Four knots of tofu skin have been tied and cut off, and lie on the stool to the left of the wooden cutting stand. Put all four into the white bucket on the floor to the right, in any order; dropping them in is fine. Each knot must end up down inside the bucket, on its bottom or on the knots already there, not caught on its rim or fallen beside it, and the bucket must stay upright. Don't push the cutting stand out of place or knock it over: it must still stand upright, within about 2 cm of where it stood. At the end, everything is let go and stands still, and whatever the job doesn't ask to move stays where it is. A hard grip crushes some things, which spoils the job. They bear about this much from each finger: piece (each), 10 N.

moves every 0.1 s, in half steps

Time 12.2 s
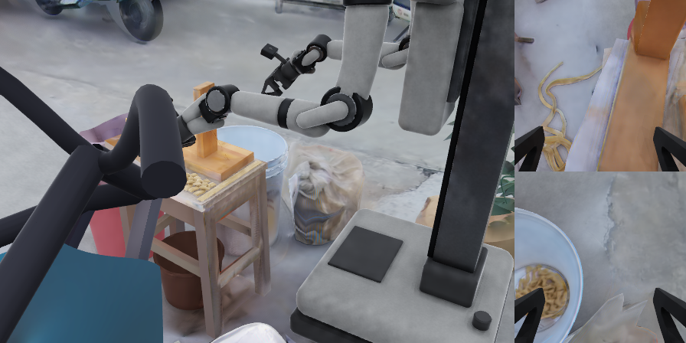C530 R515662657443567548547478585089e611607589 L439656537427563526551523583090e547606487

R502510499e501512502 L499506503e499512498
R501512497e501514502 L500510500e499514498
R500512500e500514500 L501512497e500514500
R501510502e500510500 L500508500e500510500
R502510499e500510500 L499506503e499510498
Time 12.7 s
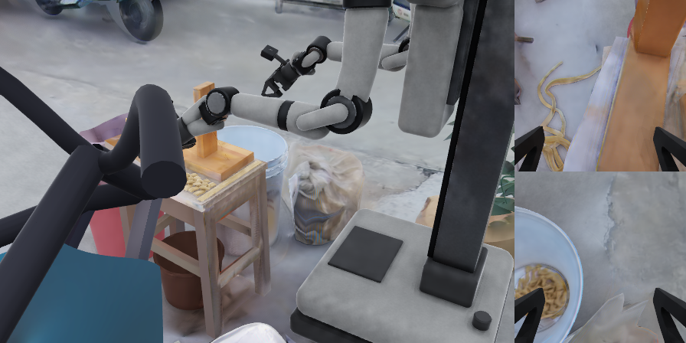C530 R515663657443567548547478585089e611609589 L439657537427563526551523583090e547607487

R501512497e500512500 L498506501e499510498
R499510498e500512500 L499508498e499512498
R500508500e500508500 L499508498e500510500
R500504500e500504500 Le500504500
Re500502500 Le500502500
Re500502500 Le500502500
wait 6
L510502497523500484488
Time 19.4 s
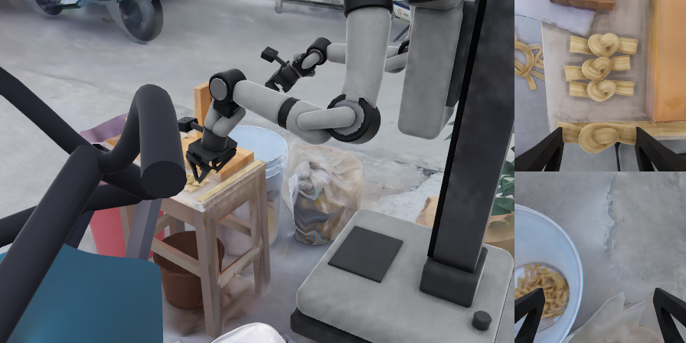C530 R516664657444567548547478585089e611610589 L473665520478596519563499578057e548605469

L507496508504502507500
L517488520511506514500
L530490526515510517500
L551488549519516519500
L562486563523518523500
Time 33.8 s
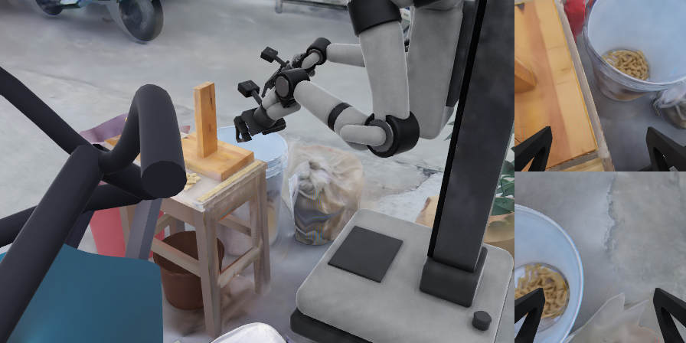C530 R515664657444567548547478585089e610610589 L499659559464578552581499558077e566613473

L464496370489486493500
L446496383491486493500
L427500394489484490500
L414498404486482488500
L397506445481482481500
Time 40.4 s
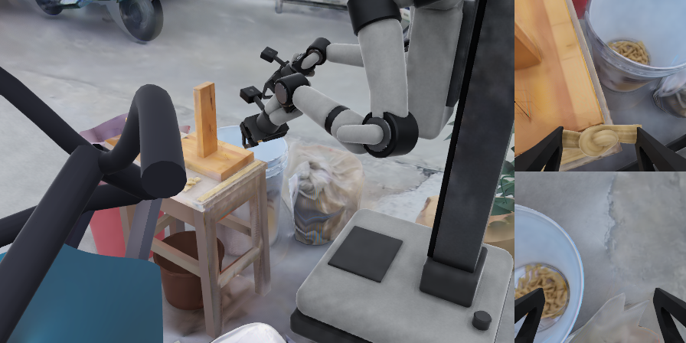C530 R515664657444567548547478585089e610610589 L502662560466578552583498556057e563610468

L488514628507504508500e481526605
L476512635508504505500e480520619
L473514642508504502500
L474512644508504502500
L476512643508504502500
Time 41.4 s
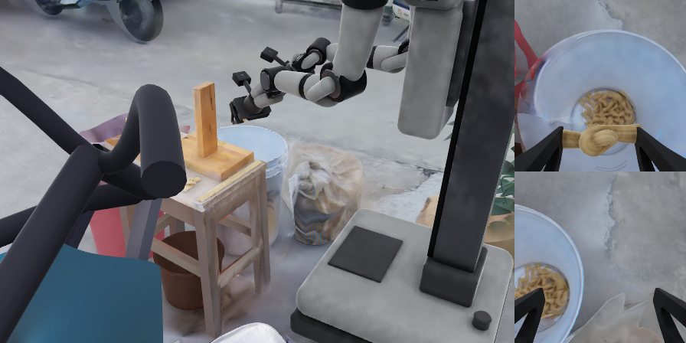C530 R515664657444567548547478585089e610610589 L492671616464572559586501551057e550603520

L498496532
L506506510
hold
hold
hold
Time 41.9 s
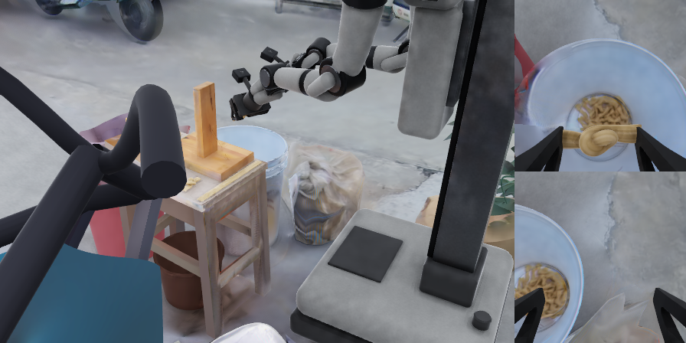C530 R515664657444567548547478585089e610610589 L493670619465572560586499550057e550602523

hold
L500502500503500501521
L500502500501500502521
L503500486500500500511
L507498473
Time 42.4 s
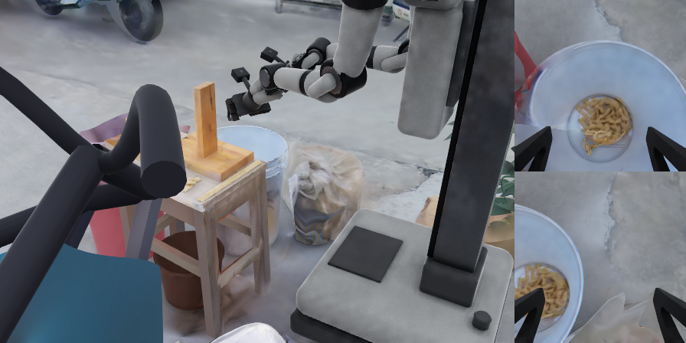C530 R515664657444567548547478585089e610610589 L492669618464571561586499551077e551603521

L512496442497498499500
L522498419
L525496390495496499500
L527498370492496498500
L532496364492496498500
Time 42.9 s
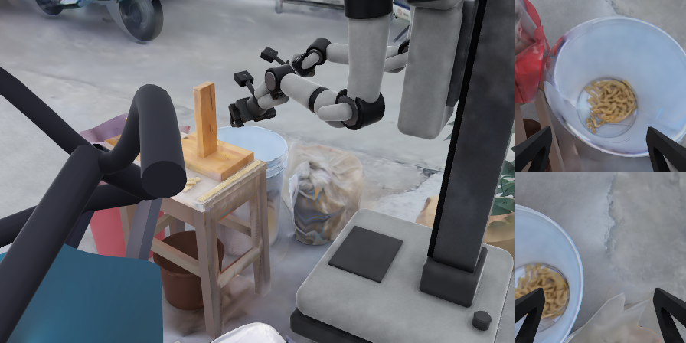C530 R515664657444567548547478585089e610610589 L496665595465573559585499553077e558612499

L534494363493496497500
L531492362493496497500
L525492359492494498500e552504392
L514492363492494495500e547496404
L507494368493494492500
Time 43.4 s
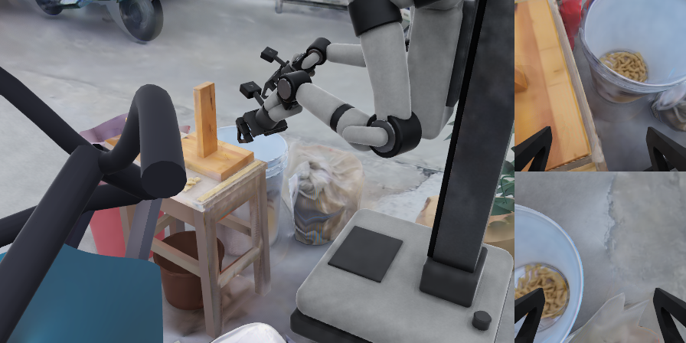C530 R515664657444567548547478585089e610610589 L500661561464577553582499558077e568613473

L477498372491490493500
L456496384491486493500
L439500394490482492500
L430498402490478492500
L436502429490472487500
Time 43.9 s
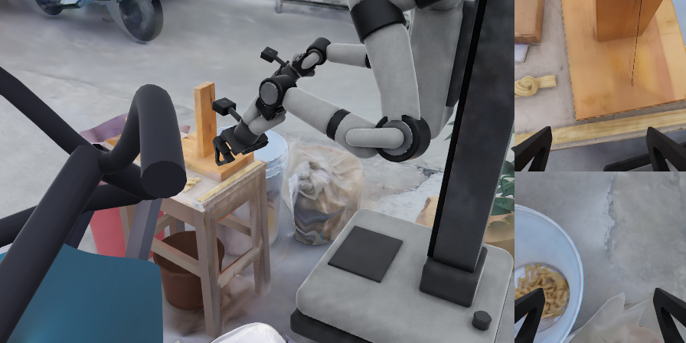C530 R515664657444567548547478585089e610610589 L485660531461584539571500571077e568611466

L439504448488464484500e461510547
L447500478492462486500
L452500489492462486500
L457506498491462485500
L459510501492462484500
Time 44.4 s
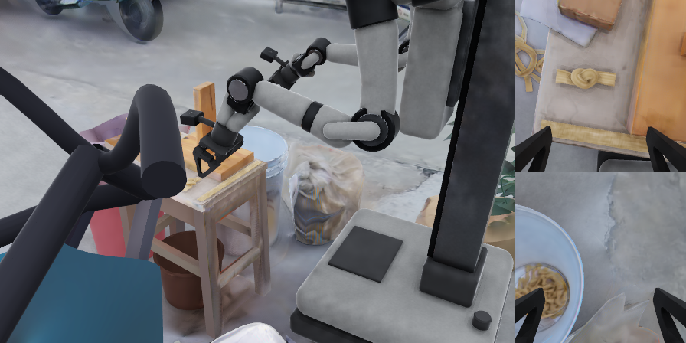C530 R515664657444567548547478585089e610610589 L474663525466592518544499590077e560614483

L462516507495466487500
L466524506495472487500
L477528509496484489500
L481526504498494492500
L488518500
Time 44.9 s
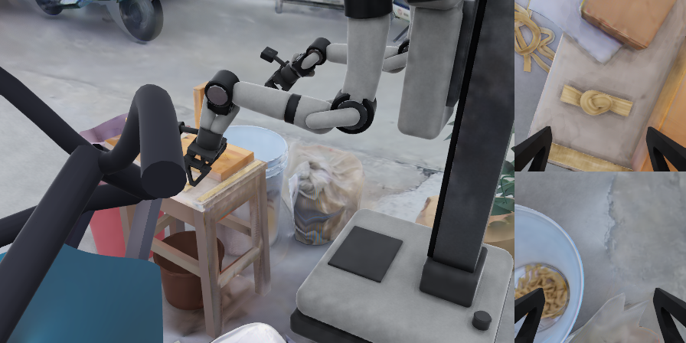C530 R515664657444567548547478585089e610610589 L468669526473596510529498596077e553612498

L493510497e504502519
L496504500e507504519
L501502509
L501498506
L500500504
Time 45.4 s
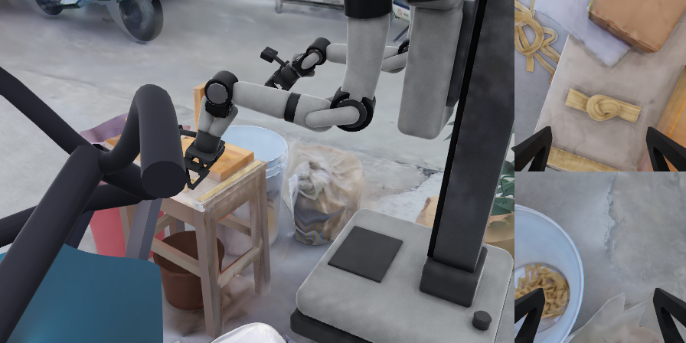C530 R515664657444567548547478585089e610610589 L467670525473596508529500596077e553611500

L500498504
L500498504
L500498504
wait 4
L498502501498502501500
L494502501497506502500
L487504501497514502500
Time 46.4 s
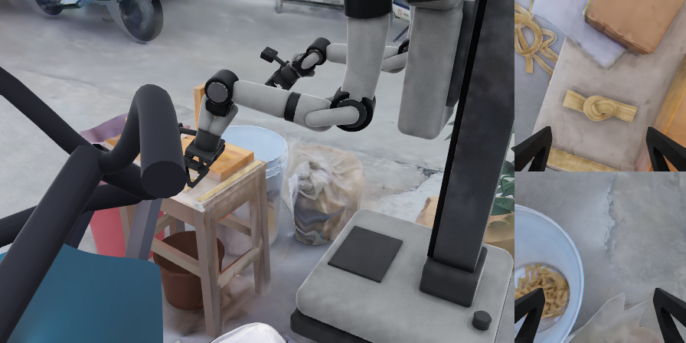C530 R515664657444567548547478585089e610610589 L467669526472596509531500595077e552611499

L483504503498522501500
L479504501498526501500
L478504499498526501500
L485504498497518499500
L489504493497512499500
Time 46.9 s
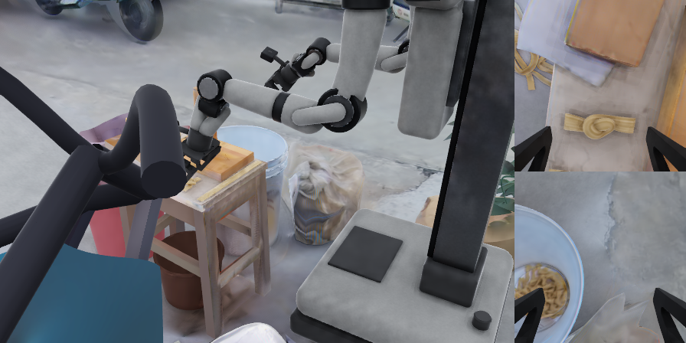C530 R515664657444567548547478585089e610610589 L463669527474596514547500588077e545608491

L496512500500506500500
L501522502
L504528500
L502528496
L503524501
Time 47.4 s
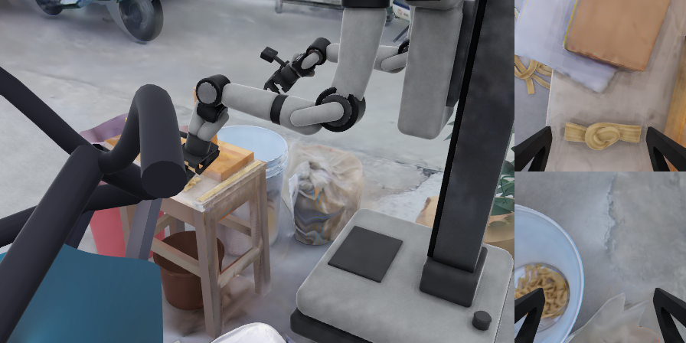C530 R515664657444567548547478585089e610610589 L462672527474595515549500587077e545607490

L503518501
L503516501
L502516499
L503512501497502499479e494498494
L503508501497502499479e493498492
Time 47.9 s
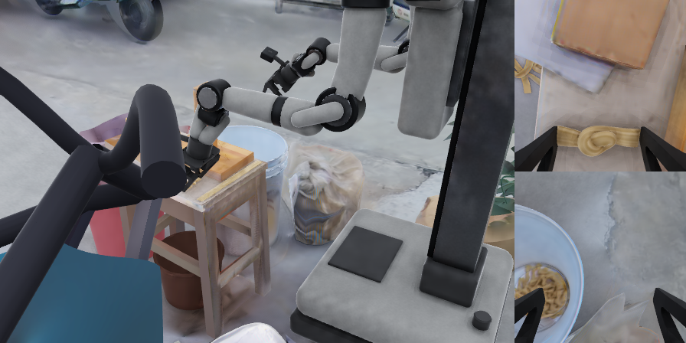C530 R515664657444567548547478585089e610610589 L463674528475596515549499587061e545607490

L501506497498502501491
L497506490
L498506492
L500506496
L504494495
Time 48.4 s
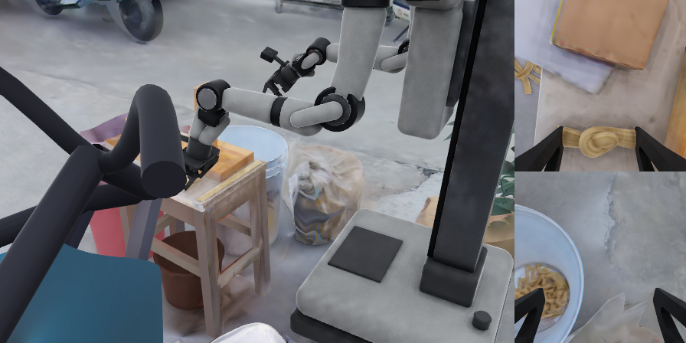C530 R515664657444567548547478585089e610610589 L463674527474596515549500587057e544607489

L507480496
L503458498
L502452496
L501460495
L500470493
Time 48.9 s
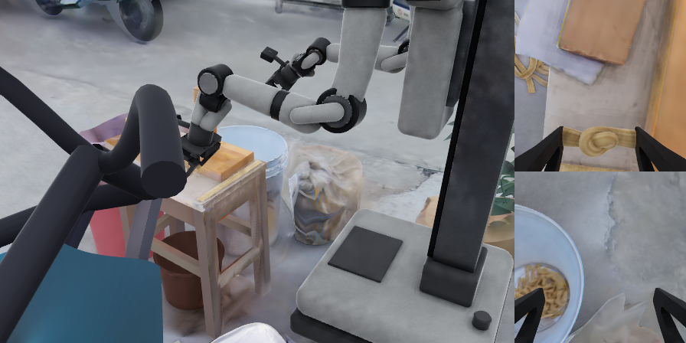C530 R515664657444567548547478585089e610610589 L464665528475595515551500586057e545607488

L502486492
L501496495
L500500496
L500498496
L497498495
L497498495
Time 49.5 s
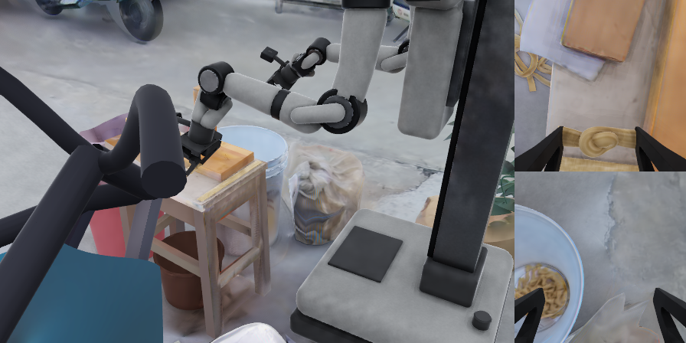C530 R515664657444567548547478585089e610610589 L464664527475596515550500586057e545607487

L498498497
hold
hold
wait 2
L507500500501502502500
L515498498503504505500
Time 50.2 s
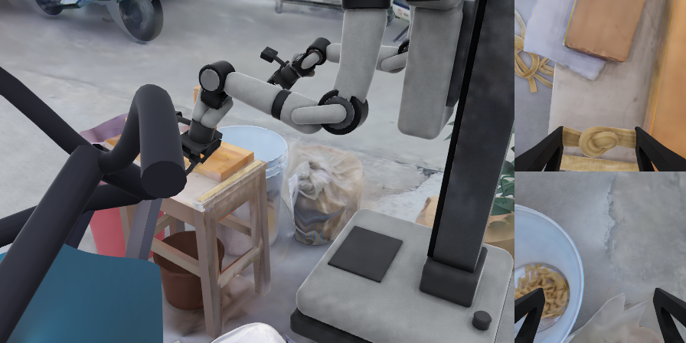C530 R515664657444567548547478585089e610610589 L465663527473595516551500586057e547608485

L531496498506512510500
L546494498510518513500
L567494506514526515500
L581494514518530517500
L598498535518532517500
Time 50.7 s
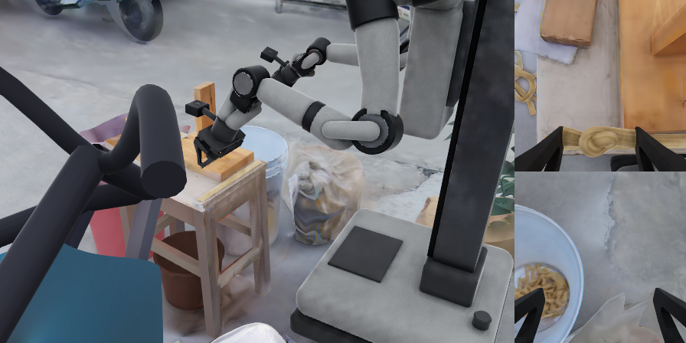C530 R515664657444567548547478585089e610610589 L477658528462587531565501576057e560611471

L606502553518532515500
L604506584516528511500e546498463
L594512598511524507500e521500488
L571510611510520505500
L550506615510516508500
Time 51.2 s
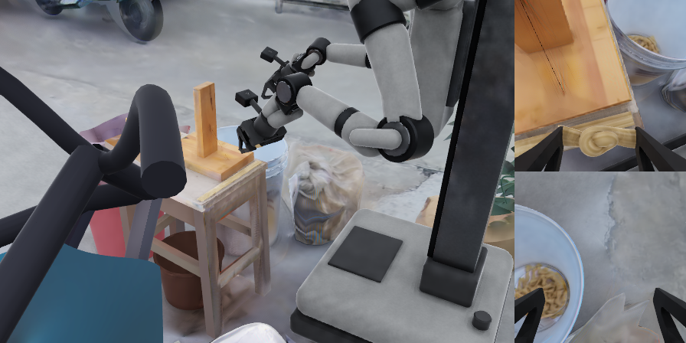C530 R515664657444567548547478585089e610610589 L501660550464580549580499560057e569611466

L521512625509510507500
L503518629508508505500
L480514633508506505500
L472512636508504505500
L468512638508504505500
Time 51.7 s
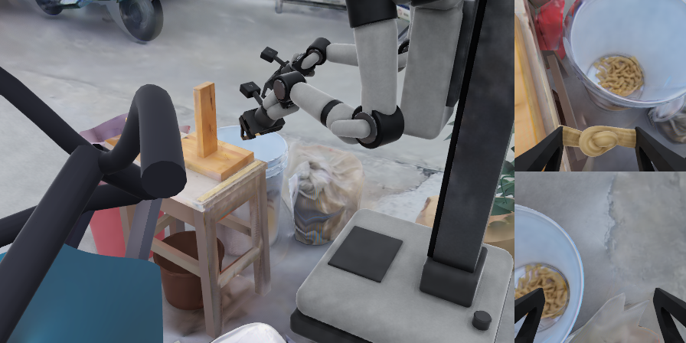C530 R515664657444567548547478585089e610610589 L500666580465576554583499555057e562613487

L472512640508506505500
L475510641507506503500
L479508641507506503500e472468629
L485502626508506502500e477464617
L488500612509506499500
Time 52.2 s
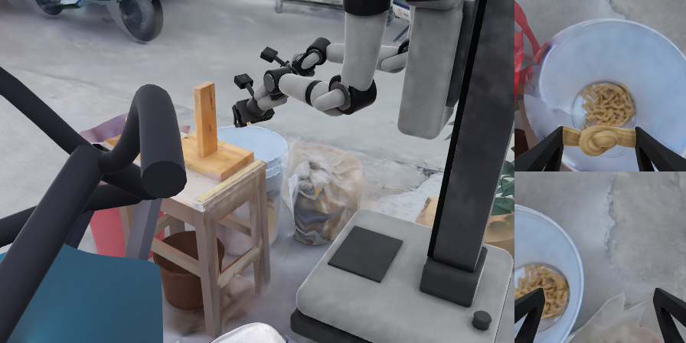C530 R515664657444567548547478585089e610610589 L494671610464573558585500553057e554607515

L488498577505506501500
L495498554503504501500
L500492535
L504496519
L502498508
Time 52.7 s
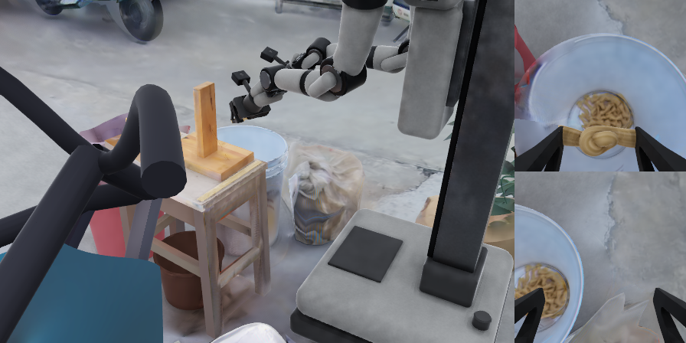C530 R515664657444567548547478585089e610610589 L492672618464573559585500552057e551602524

L501496509
L502496508
L502496508
L502498508
L502498508
L502500503
L502504499
L503506498
L502506499
L502504499
L501504497
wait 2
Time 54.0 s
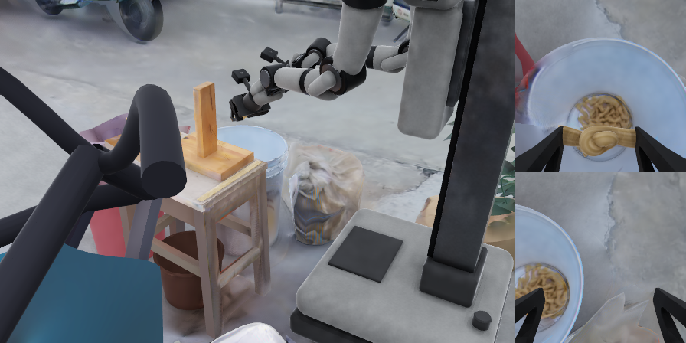C530 R515664657444567548547478585089e610610589 L492671619465572560586500551057e551602524

L501502502502500499534
L500502500502500499534
L502488496501500502520
L505472492
L510450482
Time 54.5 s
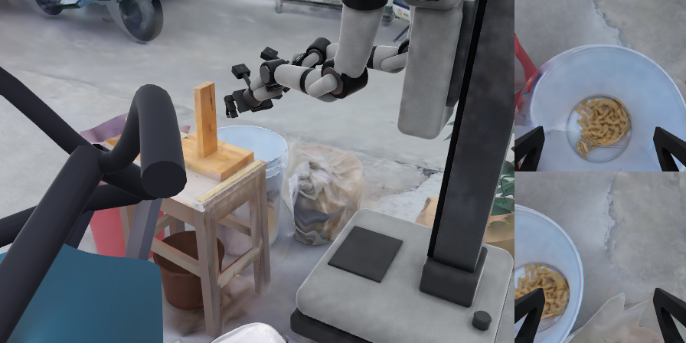C530 R515664657444567548547478585089e610610589 L493666619465571561586499551090e551603522

L515436470
L509448472
L505468478
L505494485
L504502491
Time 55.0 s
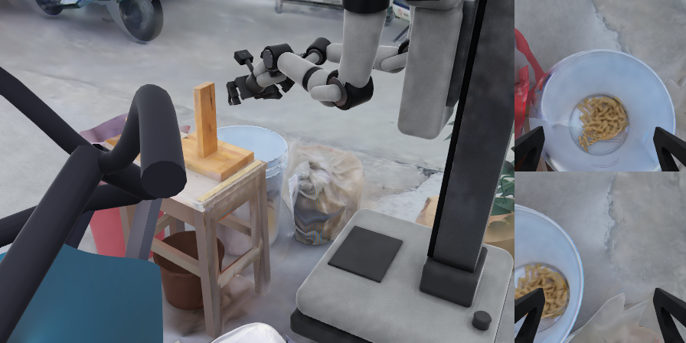C530 R515664657444567548547478585089e610610589 L494655615465571561586499551090e553607516

L501504495
L501504497
L501504497
L501504497
L502504499
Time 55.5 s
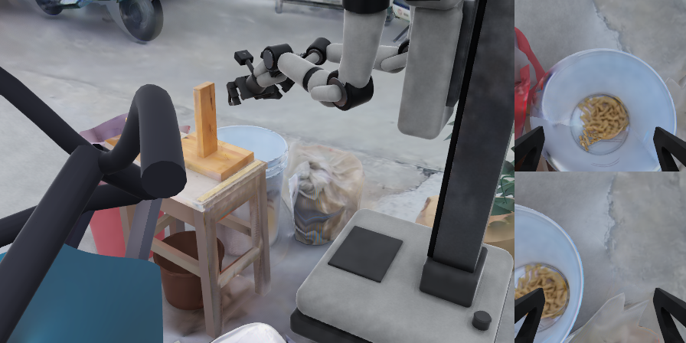C530 R515664657444567548547478585089e610610589 L494655615464571560586500551090e553607515

hold
hold
L502504499
hold
hold
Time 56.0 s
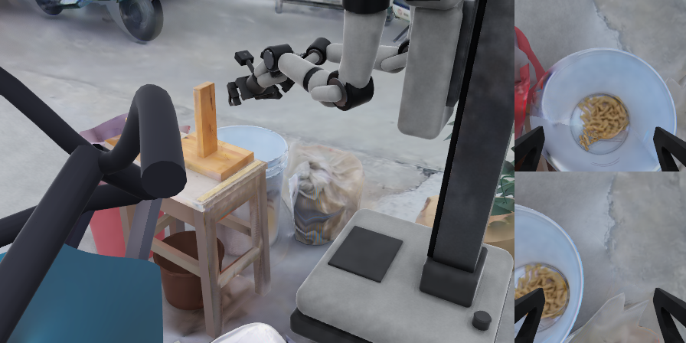C530 R515664657444567548547478585089e610610589 L495656615464571560586500551090e554607515

hold
hold
hold
hold
hold
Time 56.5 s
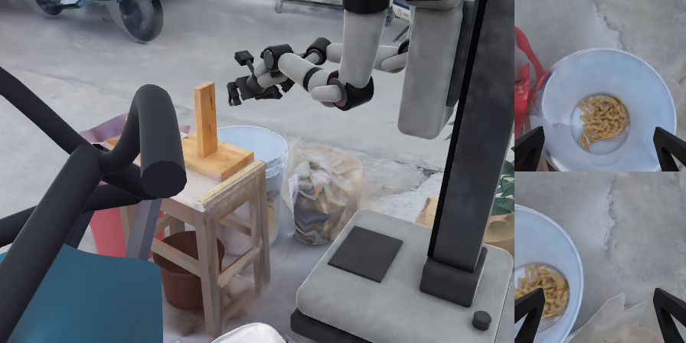C530 R515664657444567548547478585089e610610589 L495656615464571560586500551090e554607515

hold
hold
hold
hold
hold
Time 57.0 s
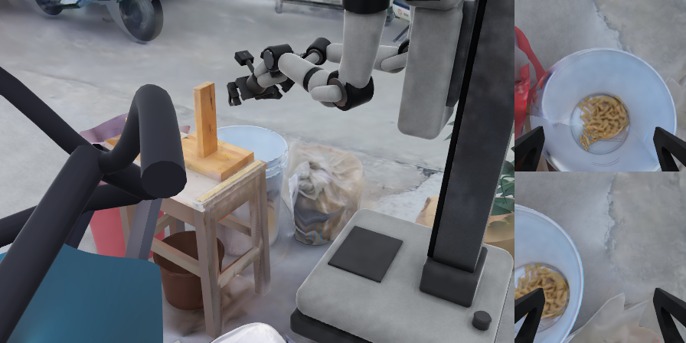C530 R515664657444567548547478585089e610610589 L495656615464571560586500551090e554607515

done
